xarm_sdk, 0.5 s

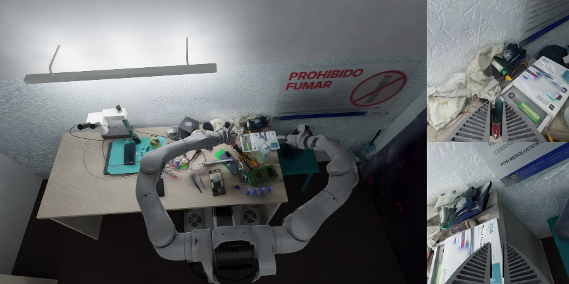R 676 -390 57, 59 38 -71, -8 -85 -52, 19. L 685 -99 120, 54 -46 -70, -65 -76 -1, 16. Camera -146 49 1367, 53 -1 -85, -6 -100 -2
right.set_servo_cartesian([676.2, -390.0, 57.3, -143.8, -28.4, -24.5])
right.set_gripper_position(132)
left.set_servo_cartesian([685.3, -99.2, 119.8, -179.4, -45.2, -41.1])
left.set_gripper_position(111)

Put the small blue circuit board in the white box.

right.set_servo_cartesian([676.1, -390.1, 57.2, -143.9, -28.4, -24.4])
right.set_gripper_position(128)
left.set_servo_cartesian([700.9, -156.4, 76.5, -179.9, -44.0, -40.5])
left.set_gripper_position(90)
